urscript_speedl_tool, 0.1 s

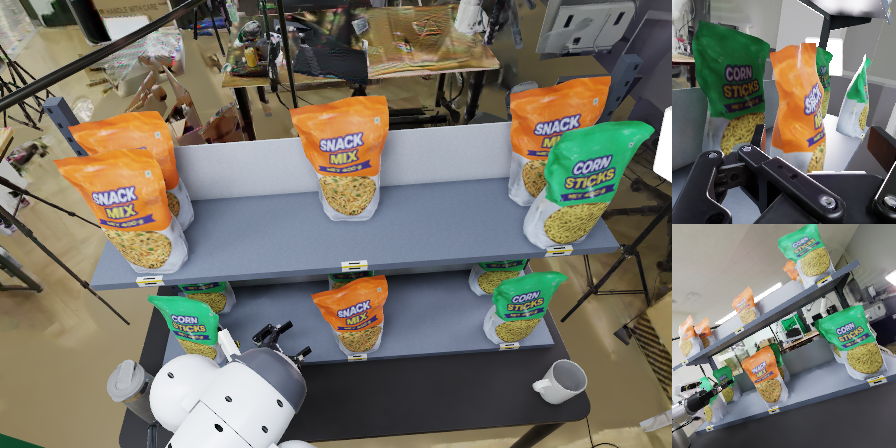R -133 955 431, 81 -2 59, 58 -14 -80, 88. Camera 1182, -4 77 64, 100 5 0

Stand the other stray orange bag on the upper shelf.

speedl(in_tool([0.004, 0.002, 0.001, 0.00, 0.00, 0.00]), a=5)
rq_move(0)
